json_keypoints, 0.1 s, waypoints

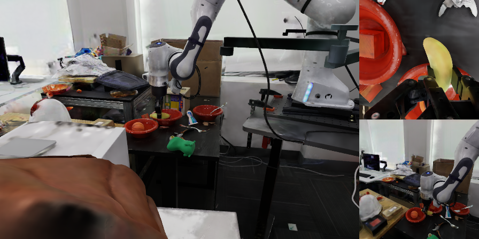R 624 192 112, 9 -15 -99, -42 89 -17, 27. Camera 5 1104 558, 45 -80 -39, -87 -49 0
{"arm": {"points": [613.5, 209.8, 230.6, 633.6, 171.2, 116.4, 613.8, 212.8, 108.4]}}

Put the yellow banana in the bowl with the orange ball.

{"arm": {"points": [655.9, 249.1, 229.8, 677.2, 222.2, 114.4, 665.2, 237.7, 110.3]}}
